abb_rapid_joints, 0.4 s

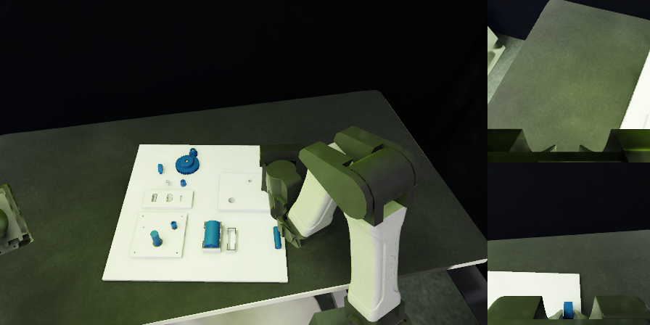R joints 20 112 28 71 28 6, 415 -181 32, 97 -15 -19, -15 -99 0, 14. L joints 19 57 51 -44 0 1, 236 331 157, 61 20 -76, 31 -95 0, 29. Camera -115 1 703, 64 -13 -76, -19 -98 0
T_ROB_R: MoveAbsJ [19.9,111.8,27.7,71.4,28.1,5.8], vmax, fine, tool0;
T_ROB_R: g_MoveTo 14.2;
T_ROB_L: MoveAbsJ [18.9,57.0,50.8,-43.6,0.4,0.6], vmax, fine, tool0;
T_ROB_L: g_MoveTo 29.3;

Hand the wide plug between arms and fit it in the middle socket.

T_ROB_R: MoveAbsJ [20.0,106.6,28.1,65.7,28.1,5.8], vmax, fine, tool0;
T_ROB_R: g_MoveTo 0.0;
T_ROB_L: g_MoveTo 30.2;
